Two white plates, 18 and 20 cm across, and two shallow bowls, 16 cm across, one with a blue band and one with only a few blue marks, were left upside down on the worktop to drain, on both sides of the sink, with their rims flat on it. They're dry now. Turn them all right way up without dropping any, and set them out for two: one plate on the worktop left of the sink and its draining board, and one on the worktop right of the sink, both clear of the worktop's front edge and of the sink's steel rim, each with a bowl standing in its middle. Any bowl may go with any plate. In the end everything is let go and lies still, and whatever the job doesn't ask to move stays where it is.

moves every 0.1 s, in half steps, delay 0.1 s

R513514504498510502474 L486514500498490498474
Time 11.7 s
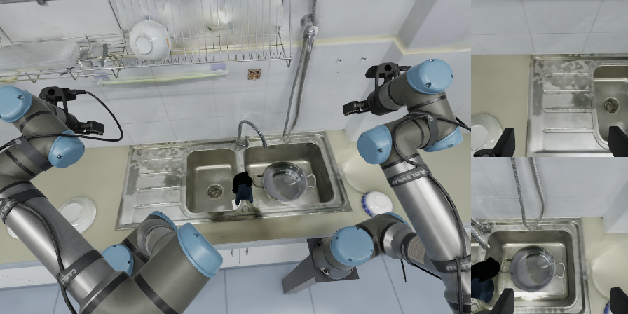C558 R600669402496588548600500508088 L379673383496589545600500509088

R527526509496520501474 L471526501497480495474
R558556518493542505475 L439556500493458491474
R577576525491556507493 L417576500490444488491
R601602529488572508500 L394600501488428486500
R608608530487576508500 L386608501488422484500
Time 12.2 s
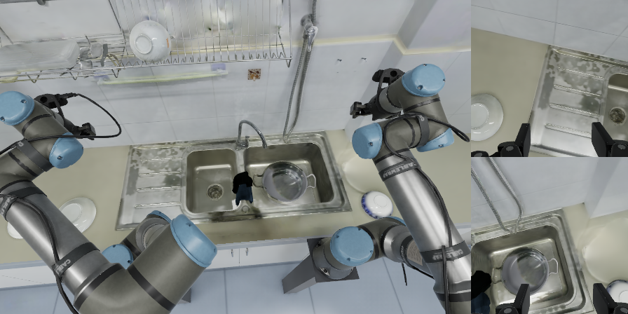C558 R613682406508590542597503474062 L365686384489592537591494542061

R619618530487584508500 L382616501488418484500
R623622531488586510500 L385616499488418486500
R619624528490586509500 L387616499490418488500
R615618525490582509500 L387616499491418490500
R611616525491580507500 L388618502491420492500
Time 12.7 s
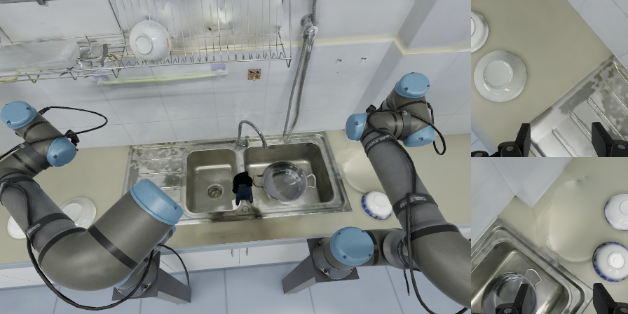C558 R638707412522594524564504423062 L341710384481596520550492586061

R613616525493578507500 L390620502491422494500
R611616525495578507500 L390620504492422497500
R610616522495578507500 L388618504494422499500
R608616522497578506500 L382620503496420499500
R608618522497578506500 L378624502496418501500
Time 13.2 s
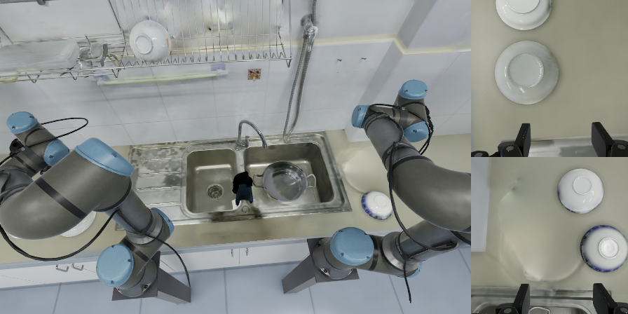C558 R663734418525597503505502400062 L315737385478597501489497599061

R610618520499578504500 L376620500498418502500
R608618520499578506500 L379614498498422502500
R607618518499576504500 L377606496500424500500
R606620520499576504500 L377606498500426498500
R610626518502580502500 L375602495502426498500
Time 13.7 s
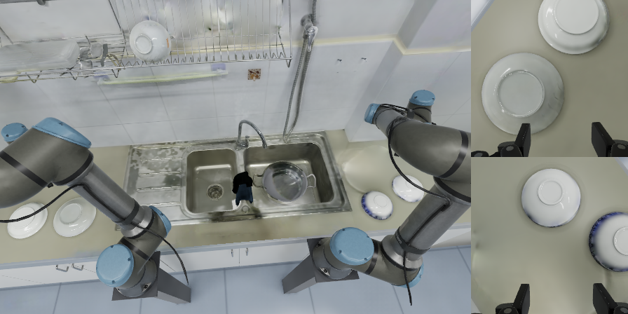C558 R688761422519598488446500416062 L287764385482597486432498573061

R614630519504582503500 L373602495502426498500
R612630519504582503500 L371598495502426498500
R608626518504578503500 L371598495503426496500
R595612514504570503500 L371596493503426496500
R585602510504562501500 L369596492505426497500
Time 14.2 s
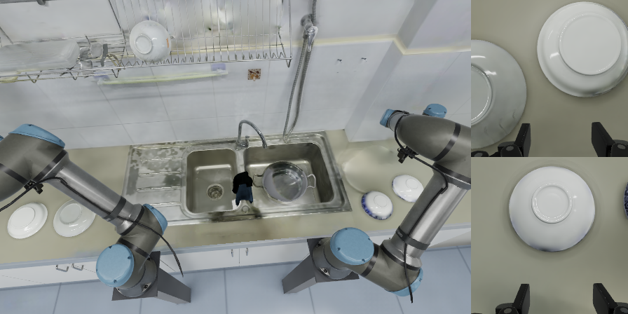C558 R716792427505598482404500471062 L255789384495598480401499516061

R560572508502544500500 L382588492505432497500
R542552505500530500500 L392580492505438497500
R518522501500514500500 L424558495502454498500
R508512499 L446542495502468500500
L478520498502486500500
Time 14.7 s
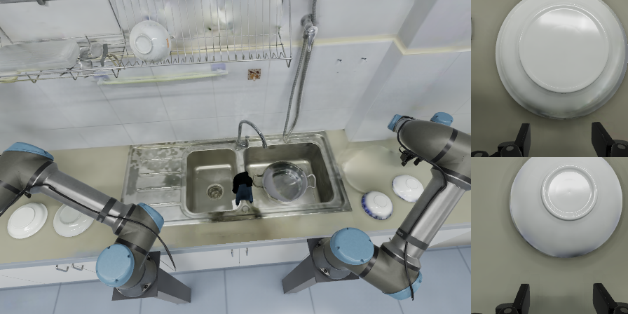C558 R725803428501598482400500493062 L233804382505598483404500472061

L490510498
hold
hold
hold
R490516496500496500500 L494516509
R483532493500492500500 L491530519
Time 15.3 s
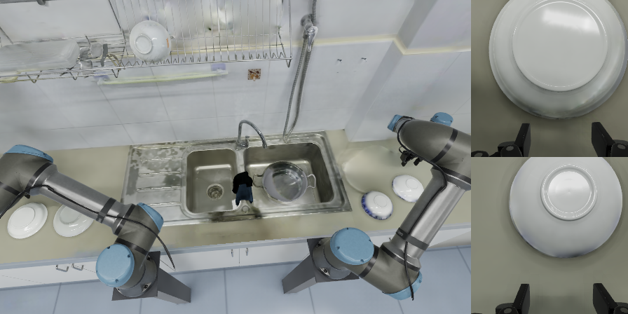C558 R725803428502598483400500493062 L231806382505599484405500470061

R475556492500490500500 L490552525500498500500
R475566494500490500500 L494564523
R483566491500492500500 L499556504
R492556487 L504540487
R500534474 L512518467
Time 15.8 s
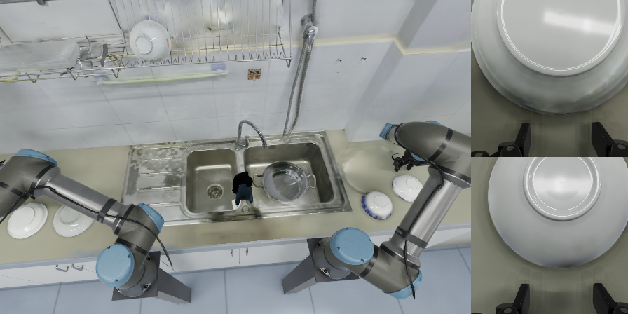C558 R721815427503599483401500486062 L230817385506598484405500469061

R504516462 L513506458
R506502452496500501500 L517496448496500499500
R508494451496500499500 L516494440492500499500
R510494439492500499500 L519494434490500498500
R512494431490500498500 L519494432490500498500
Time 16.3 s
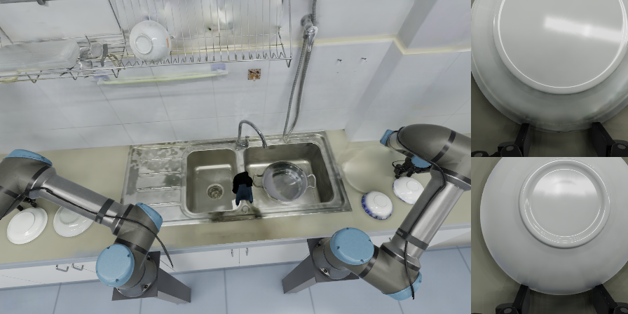C558 R722818416503598480401500486062 L234819373507598480405500469061

R512494429486500498500 L519492432490500496500
R510494429488500498500 L520494428488500496500
R510494429488500498500 L522494427488500496500
R511496425488500498500 L522494427488500498500
R513496425486500498500 L522494429490500498500
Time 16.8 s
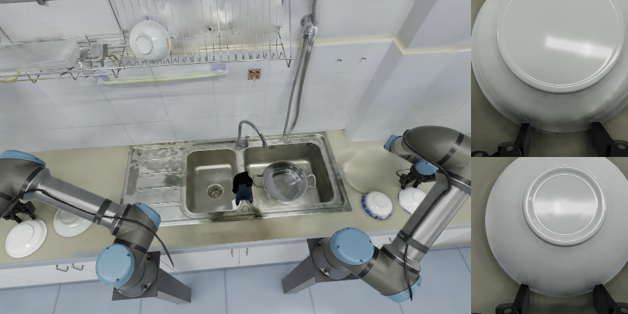C558 R724818401504596472401500487062 L239819358510596472405501469061

R513494423486500498500 L522494429490500498500
R512494429488500498500 L518494438492500499500
R509494433488500498500 L514494450492500499500
R507496444490500498500 L507494473
R506494450492500499500 L502496488
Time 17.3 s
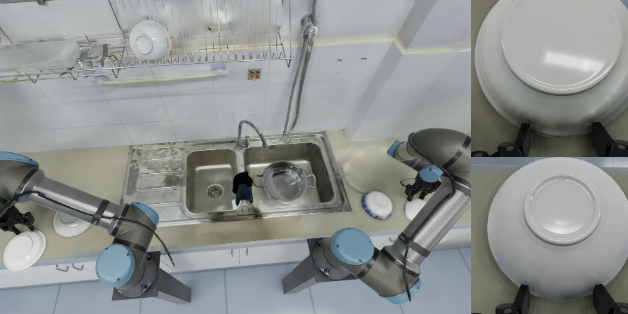C558 R727817383505592461401500487062 L244818344511593466405500469061

R505496472 L498496498
R502496488 L498496500
hold
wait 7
R504498488 L504498488
R506498475 L508498475
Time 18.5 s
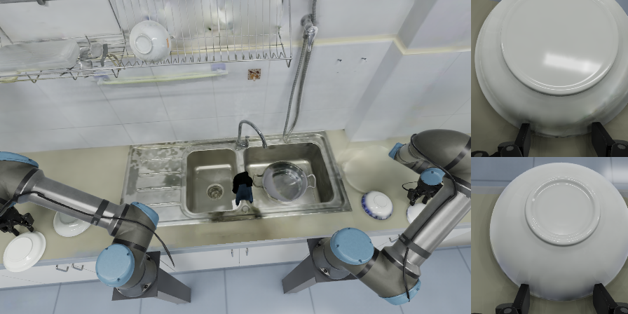C558 R727817379506591460401500487062 L244818343511593465405500469061

R508496465 L510498467
R508496465 L509498469
R506486477 L505484481
R504478488 L504470490
R501454496506496503473 L491456490515498505473
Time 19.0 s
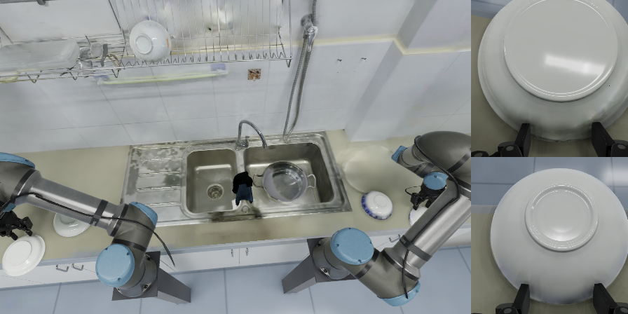C558 R728814373506592460401500486062 L245814338511593466405500469061

R498436498513494504473 L484450485529498509473
R494430485539484511475 L465450466553498523474
R492440476560476514492 L455452452567500534490
R487450457579466515500 L446458434578500543500
R482456452581464512500 L444462432578502545500
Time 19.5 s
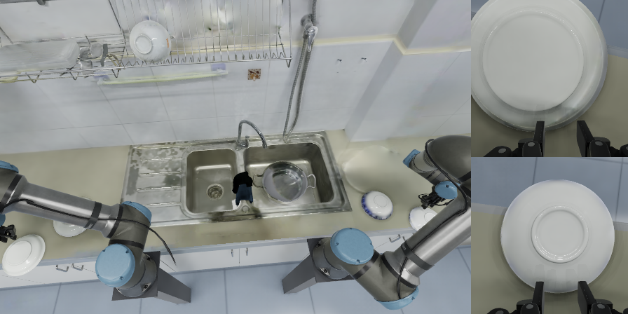C558 R727802370502599487403499474035 L238804332495600500406495467034

R476464439584464506500 L449470427573502547500
R472468437583464502500 L454474423569504548500
R468478434582468495500 L463482417568504552500
R466486436579472491500 L466486411568504556500
R463500433580478485500 L477496407567504560500
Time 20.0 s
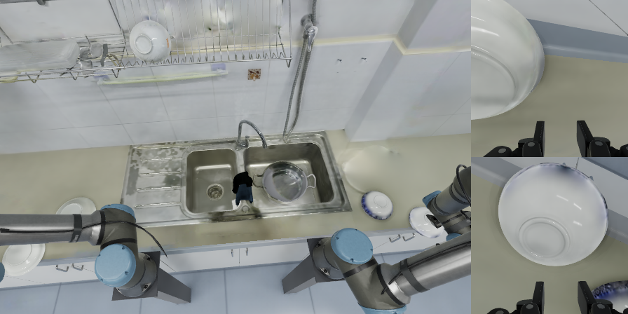C558 R721794357495586551414522454035 L227797314460574554410478462034

R461504429583480479500 L483504406567506562500
R465518431584488471500 L498518413560506563500
R470524434585494467500 L510526416557506562500
R479542442582502461500 L531542424552504567500
R487552445582508459500 L543550426551504573500
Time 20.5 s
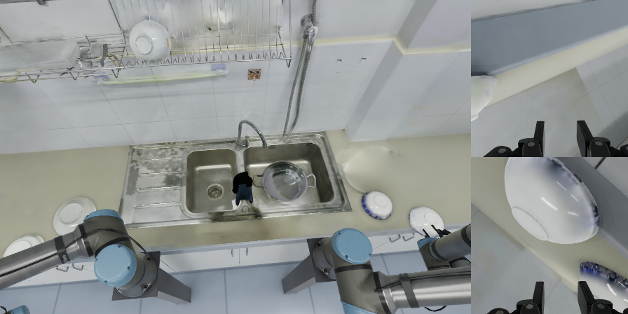C558 R713797341500530595431569478035 L225800292440506580427455449034

R498568453578514456500 L557566439546498579500
R507576457576516456500 L565574450539494580500
R524582465575520452500 L574580470530484578500
R531588471575520452500 L580580485524480577500
R545578485571520453500 L591574515515472578500
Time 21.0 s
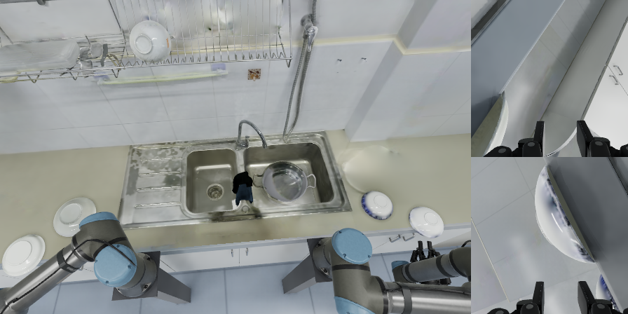C558 R716812332512472595460586530035 L238813281449452572462438431034

R552568494566516454500 L597570537509468581500
R555542509562514458500 L590544554502468573500
R554528515560512459500 L580524556497472564500
R541508519543510471500 L557502548496482546500
R530502515530506481500 L542498538496488534500
